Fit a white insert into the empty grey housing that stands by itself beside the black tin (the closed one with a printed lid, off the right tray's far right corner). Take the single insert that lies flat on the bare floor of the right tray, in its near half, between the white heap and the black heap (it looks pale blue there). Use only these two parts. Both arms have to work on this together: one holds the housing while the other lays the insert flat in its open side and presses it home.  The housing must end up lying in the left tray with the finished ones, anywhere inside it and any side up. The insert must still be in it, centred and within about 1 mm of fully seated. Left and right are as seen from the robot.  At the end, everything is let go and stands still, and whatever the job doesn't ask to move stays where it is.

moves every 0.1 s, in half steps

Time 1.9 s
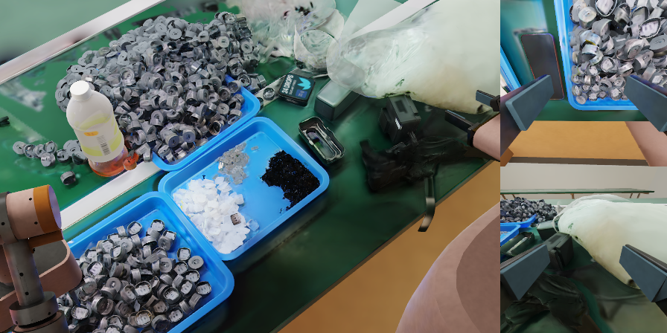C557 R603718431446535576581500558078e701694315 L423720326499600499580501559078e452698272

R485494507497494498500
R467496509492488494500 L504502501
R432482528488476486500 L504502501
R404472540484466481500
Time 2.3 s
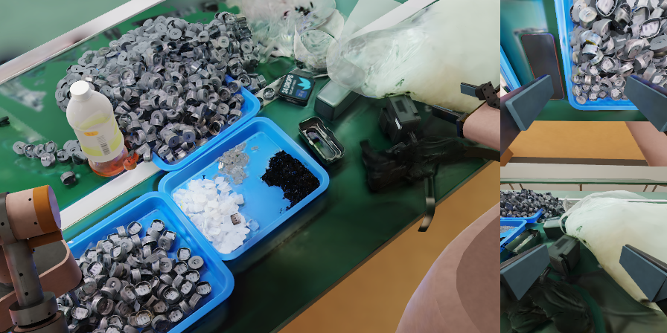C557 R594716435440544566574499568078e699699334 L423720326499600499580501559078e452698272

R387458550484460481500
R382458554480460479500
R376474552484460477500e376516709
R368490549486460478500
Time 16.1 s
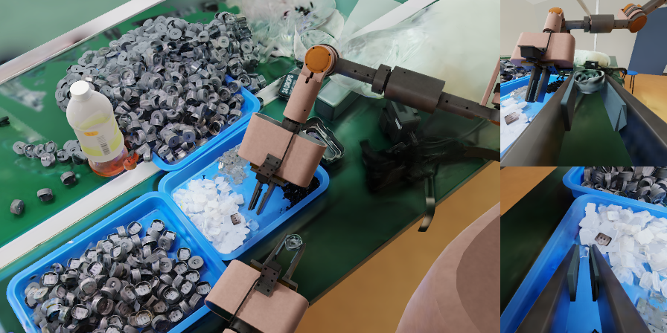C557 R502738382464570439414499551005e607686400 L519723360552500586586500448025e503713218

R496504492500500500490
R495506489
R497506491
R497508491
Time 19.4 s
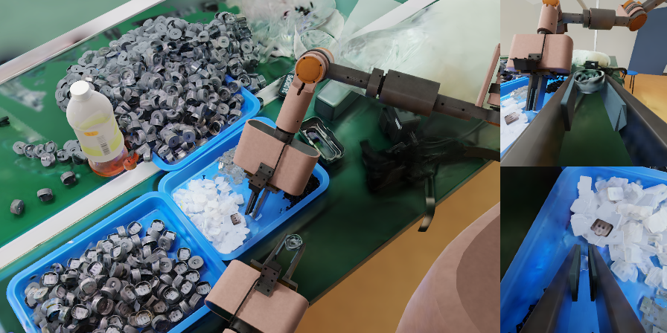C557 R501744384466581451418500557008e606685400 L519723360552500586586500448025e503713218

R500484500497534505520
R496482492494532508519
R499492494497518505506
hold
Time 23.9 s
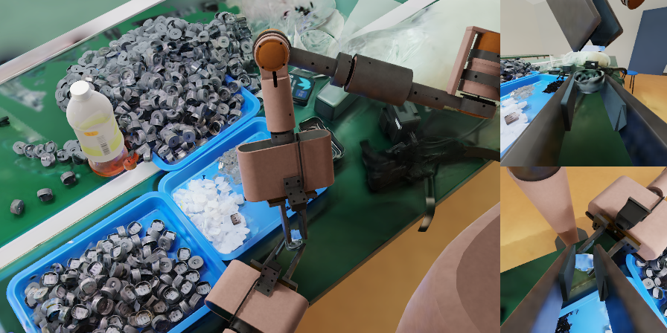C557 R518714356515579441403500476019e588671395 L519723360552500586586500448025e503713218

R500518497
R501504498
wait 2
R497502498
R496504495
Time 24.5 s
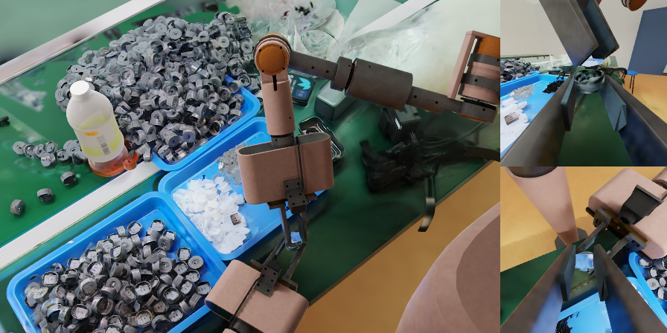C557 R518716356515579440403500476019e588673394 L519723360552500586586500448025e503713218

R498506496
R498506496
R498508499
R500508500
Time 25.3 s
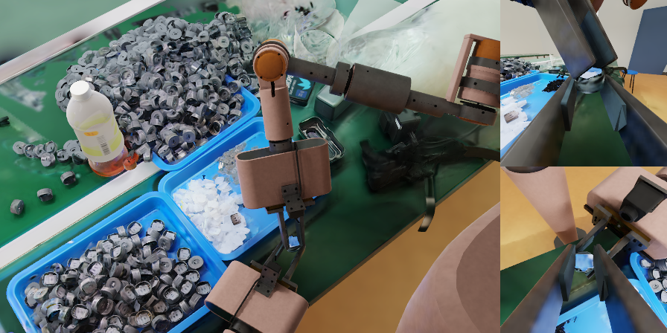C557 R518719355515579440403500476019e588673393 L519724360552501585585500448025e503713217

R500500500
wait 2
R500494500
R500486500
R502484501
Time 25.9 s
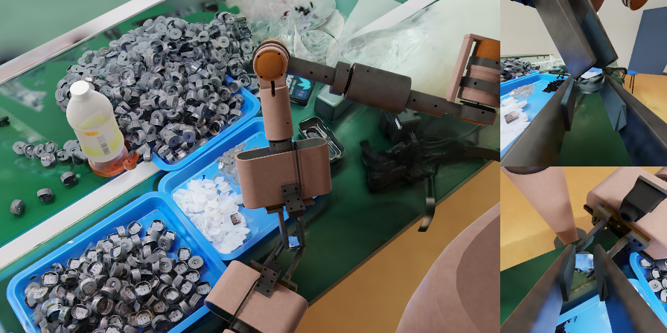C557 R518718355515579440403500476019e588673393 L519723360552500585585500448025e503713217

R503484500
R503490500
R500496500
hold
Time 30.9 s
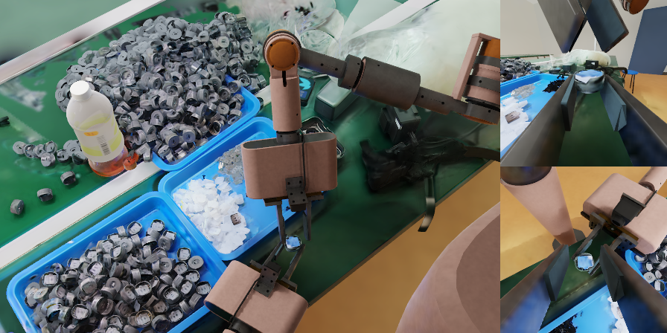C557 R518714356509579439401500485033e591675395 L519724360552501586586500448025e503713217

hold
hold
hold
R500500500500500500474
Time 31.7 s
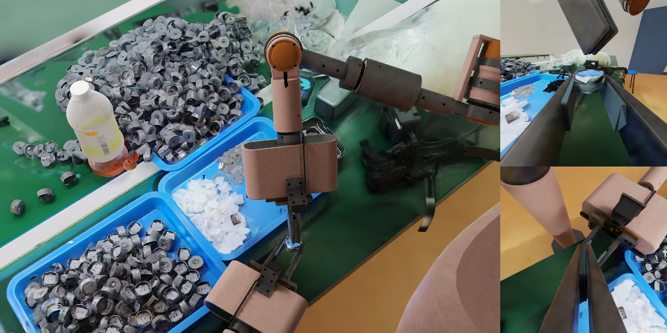C557 R518715356508579439401499486000e591676395 L519724360552501586586500448025e503713217

R498512499
R500512500
R500512500
R500512500
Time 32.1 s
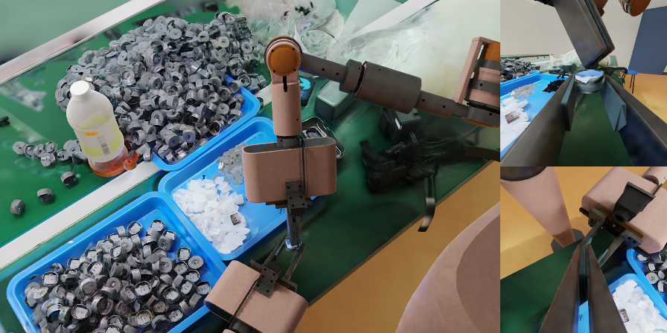C557 R518717356508579439401499486000e592676395 L519724360552501586586500448025e503713217

R500512500
R500512500
R500514500
R500514500
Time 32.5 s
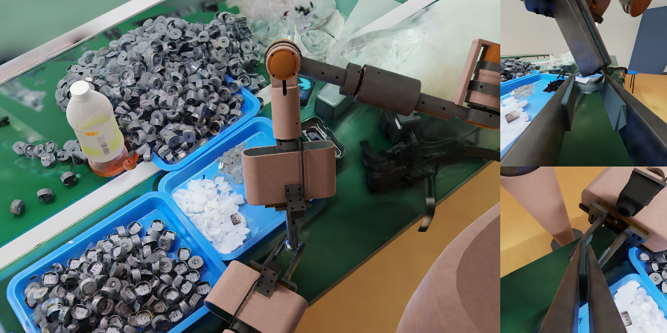C557 R517720356508579439401499486000e592677395 L519724360552501586586500448025e503713217

R500514500
R500512500
R500512500
R502514501
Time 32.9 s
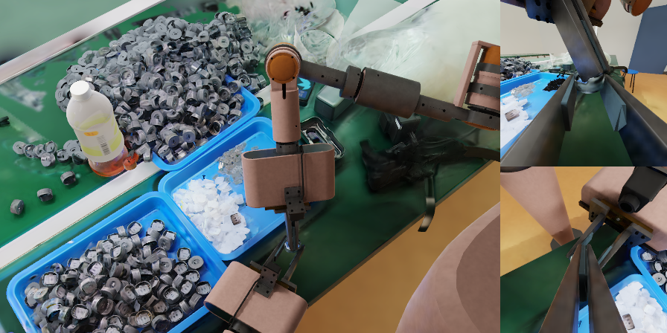C557 R517721356508579439401499486000e592678394 L519724360552501586586500448025e503713217

R502516501
R500504500
hold
R500500500 L500496500
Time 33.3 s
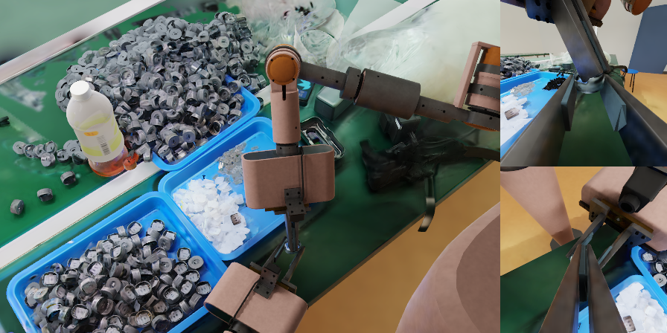C557 R517722355508578438401499485000e592678394 L519725360552502586586500448025e503713217

hold
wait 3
R499490502
R499478502
R496456512
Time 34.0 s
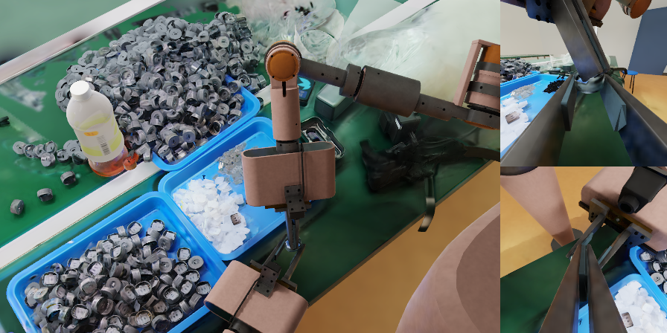C557 R518720356508579439401499486000e592677394 L519723360552500586586500448025e503713217

R492438521 L500504500
R489450526 L500506500
R489474526 L500504500
R494490515
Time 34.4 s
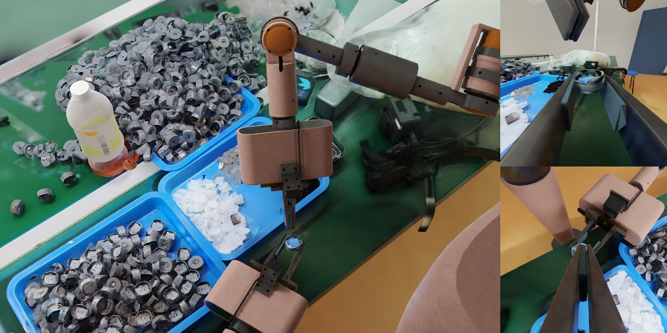C557 R516711360508579439401499486000e589672397 L519723360552500586586500448025e503713217

R499496504
hold
hold
L486500500492500504490
L474498499484500509490
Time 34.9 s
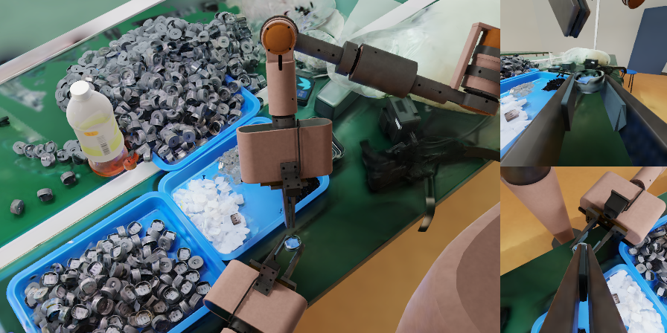C557 R516711361508579439401499486000e589671397 L518723360552505585585498448025e501713218

L446492497471500521490
L426490495459500530490
L409486498455500540490
L403488499451500539490
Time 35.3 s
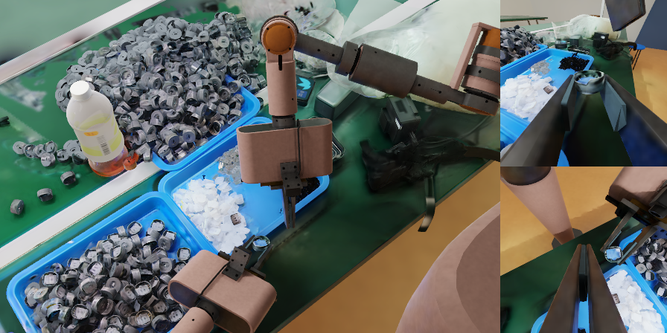C557 R516711361508579439401499486000e589671397 L503723359547541578586497449025e490714225

L409496505449494535490e426506607
L420506510447486531490e432498618
L426516515448484529490
L431518518449484528490
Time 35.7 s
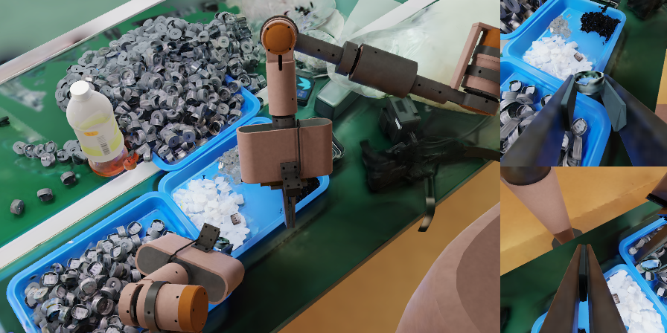C557 R516711361508579439401499486000e589671397 L488726359531573560591496458025e478714245

L431520518446482526490
L431520518445482527490e437450636
L441534515458488522490e443456592
L450552512469492517490
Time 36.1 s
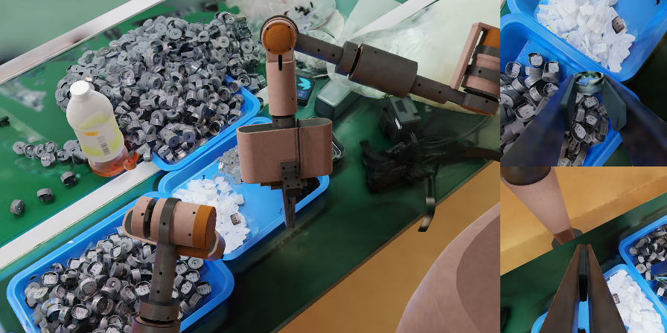C557 R516711361508579439401499486000e589671397 L474733362509595529596499471025e467706270

L468552504483494507490
L484542501
L494522501e482498490
L498510499e482496495
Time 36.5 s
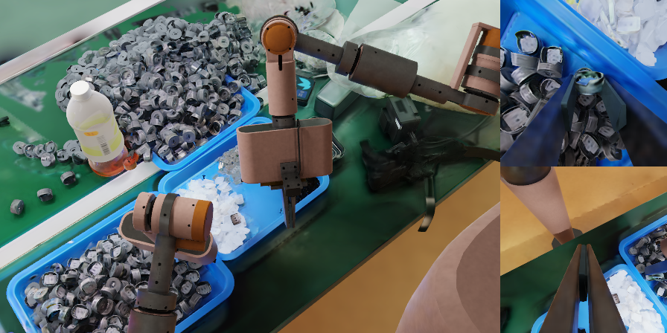C557 R516711361508579439401499486000e589671397 L471740362507597524596500474025e465705271

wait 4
L498502499
hold
L498504499
L498506499
L498504499e483496496
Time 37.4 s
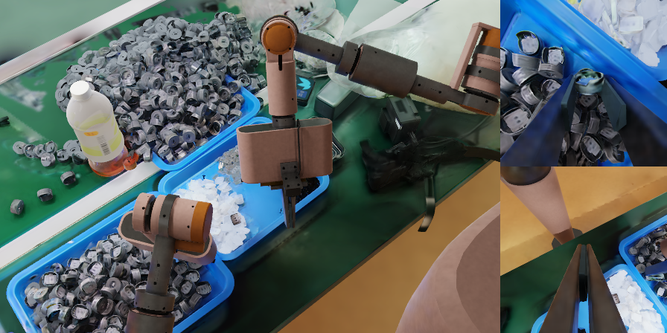C557 R516711361508579439401499486000e589671397 L470741363507597525596500473025e463704270

L498504499e482494495
L498504499
L498506499
L498506499
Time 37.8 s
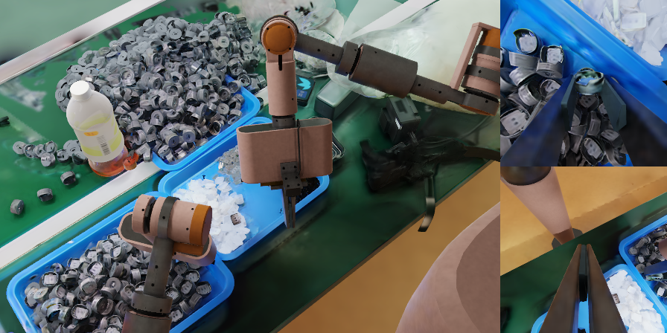C557 R516711361508579439401499486000e589671397 L470742363507597525596500473025e462704270

L500506500
L500506500
L500506500
L498506499
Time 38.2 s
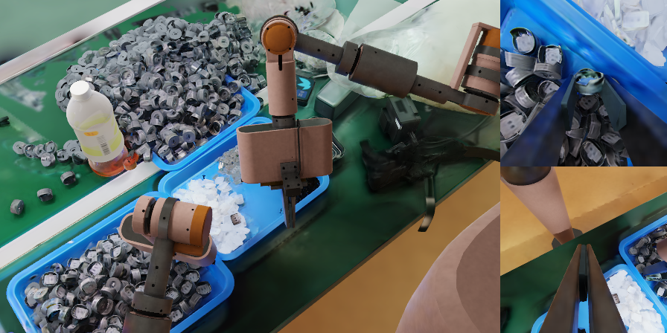C557 R516711361508579439401499486000e589671397 L470742363507597525596500473025e462704269

L500500500
L500500500
L498500499
L500498497
hold
L500500500500500500514
L500500500500500500509
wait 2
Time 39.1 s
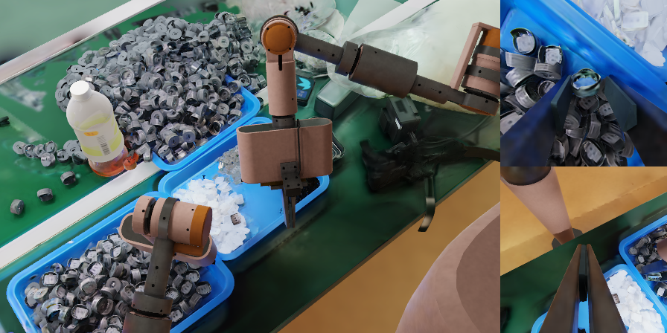C557 R516711361508579439401499486000e589671397 L470742363507597525596500473034e462704269

hold
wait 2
L498492499
L498482496
L497460493
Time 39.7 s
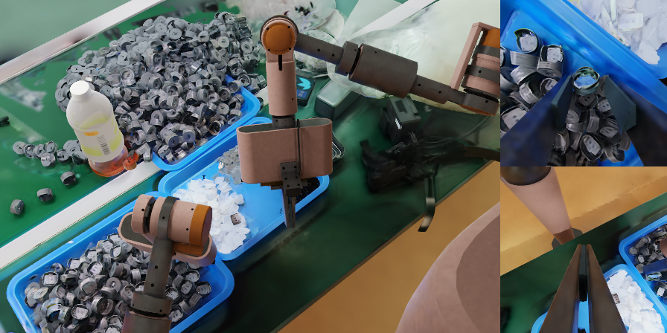C557 R516711361508579439401499486000e589671397 L470740362507597525596500473034e461704270

L497442491
L496434492
L496434492
L498452496
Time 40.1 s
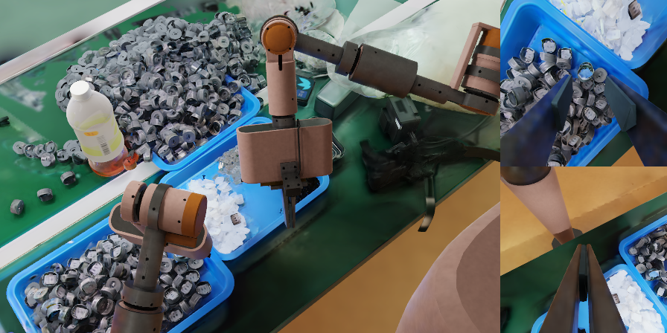C557 R516711361508579439401499486000e589671397 L469729360507597524596500473034e459701273

L500470497e484488509
L500488500e486492502
L499496502
hold
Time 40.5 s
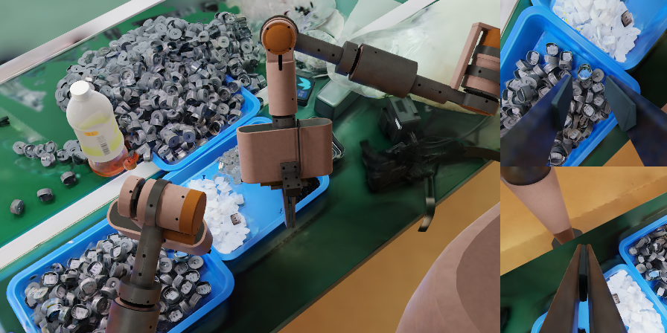C557 R516711361508579439401499486000e589671397 L469725360507597525596500473034e458700274

hold
hold
hold
hold
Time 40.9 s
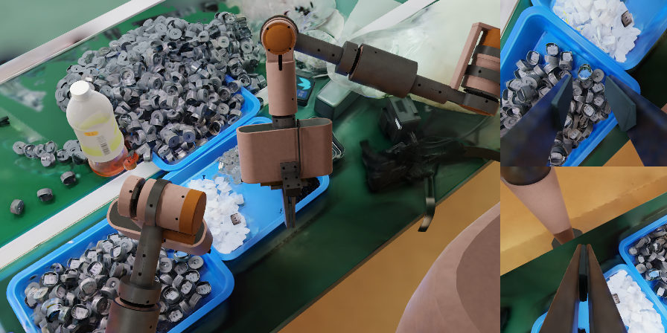C557 R516711361508579439401499486000e589671397 L469725360507597525596500473034e458700274

hold
hold
hold
hold
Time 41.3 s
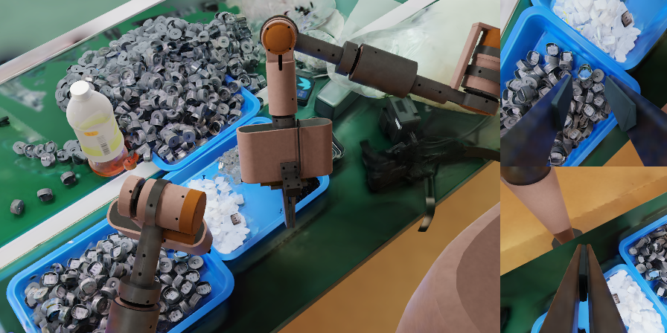C557 R516711361508579439401499486000e589671397 L469725360507597525596500473034e458700275

hold
hold
hold
hold
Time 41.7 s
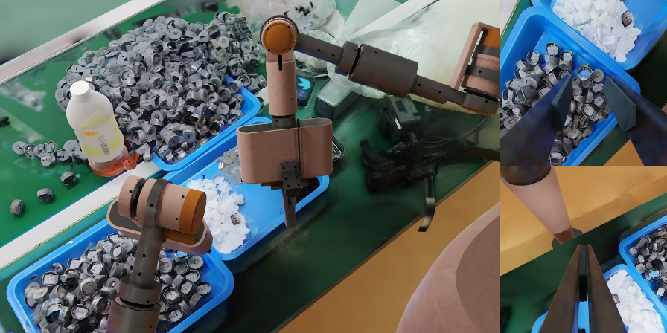C557 R516711361508579439401499486000e589671397 L469725360507597525596500473034e458700275

done
